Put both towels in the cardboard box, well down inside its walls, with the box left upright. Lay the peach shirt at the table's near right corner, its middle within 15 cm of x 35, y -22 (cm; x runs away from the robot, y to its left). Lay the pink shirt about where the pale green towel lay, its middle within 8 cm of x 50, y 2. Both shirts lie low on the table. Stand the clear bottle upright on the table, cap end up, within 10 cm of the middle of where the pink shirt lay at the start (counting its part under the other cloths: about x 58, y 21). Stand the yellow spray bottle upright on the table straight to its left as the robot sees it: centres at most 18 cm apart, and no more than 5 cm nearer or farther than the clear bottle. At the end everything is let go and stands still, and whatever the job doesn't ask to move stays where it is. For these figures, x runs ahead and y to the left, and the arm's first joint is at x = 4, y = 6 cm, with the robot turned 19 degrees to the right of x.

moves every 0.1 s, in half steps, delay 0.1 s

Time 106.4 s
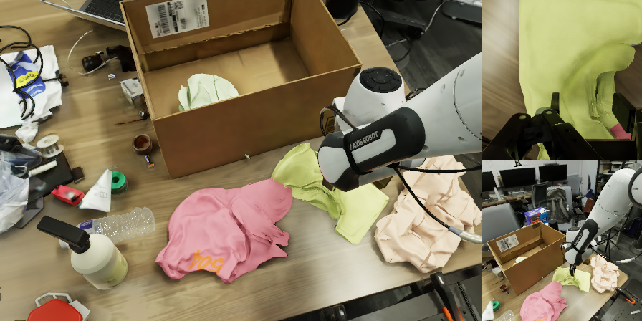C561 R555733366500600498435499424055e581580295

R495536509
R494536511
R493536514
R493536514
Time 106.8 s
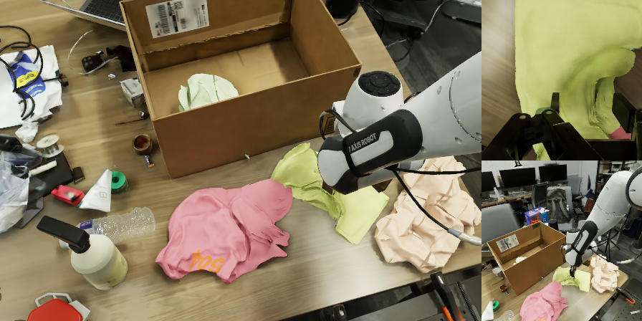C561 R556735365500600497435498424055e581581297

R492536517
R493536518
R493538518
R493536520
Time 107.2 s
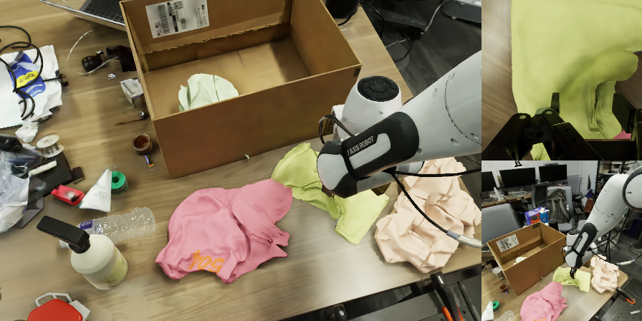C561 R556738364500600497435498424055e580583298

R493536520
R493538520
R493536520
R494538522
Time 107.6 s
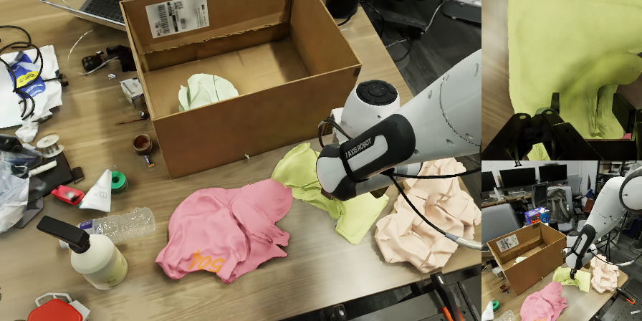C561 R556740364500600497435498424055e580584300

R494538522
R494538522
R494538522
R494540522
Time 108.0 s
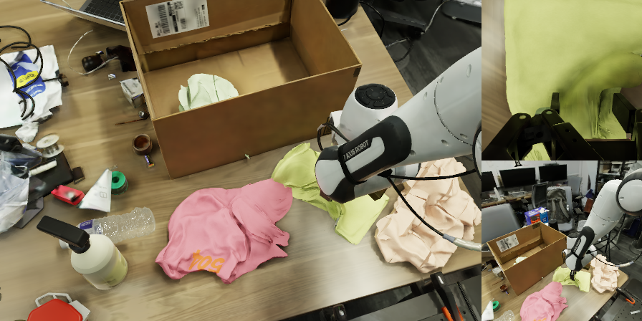C561 R555743364500600497435498424055e579586302

R496538521506500499500
R496538521506500499500
R495540519
R497542519
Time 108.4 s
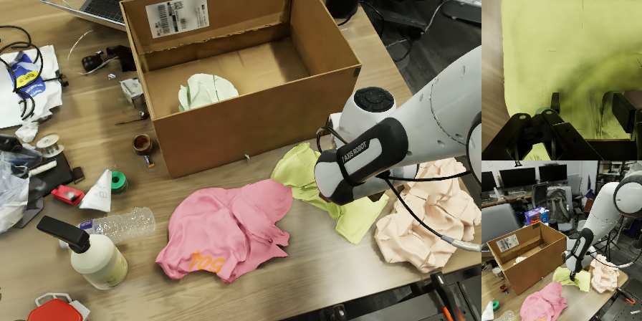C561 R555745364499600498435498424055e579587303

R496546517
R500500500500500500500
R500500500
hold
